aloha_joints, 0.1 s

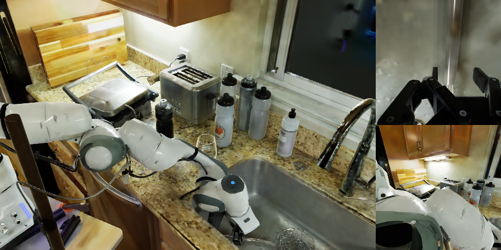R joints -51 91 -15 -47 40 145 0, 403 -658 -206, 22 -10 -97, 96 18 20, 57. Camera -360 -796 830, 74 35 -57, 43 -90 0
[-0.893, 1.586, -0.265, -0.818, 0.704, 2.530, -0.007, 0.68]

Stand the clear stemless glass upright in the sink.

[-0.876, 1.453, -0.267, -0.958, 0.710, 2.509, -0.026, 1.00]
